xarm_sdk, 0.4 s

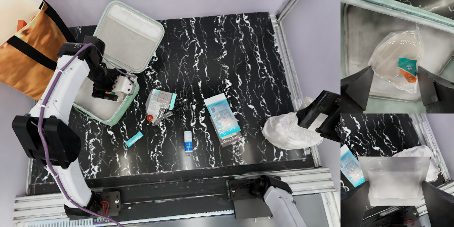R 212 -403 276, 62 -28 -74, -41 -91 0, 85. L 427 221 67, -11 -24 -96, -94 33 2, 69. Camera 146 3 768, 22 -2 -97, -9 -100 0
right.set_servo_cartesian([211.6, -402.8, 276.1, -179.9, -42.7, -24.3])
right.set_gripper_position(834)
left.set_servo_cartesian([426.8, 220.6, 67.3, 178.6, -15.4, -109.2])
left.set_gripper_position(676)

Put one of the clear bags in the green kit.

right.set_servo_cartesian([214.1, -403.2, 272.2, -180.0, -41.6, -23.4])
right.set_gripper_position(771)
left.set_servo_cartesian([431.1, 226.4, 39.0, 179.3, -15.1, -109.4])
left.set_gripper_position(277)
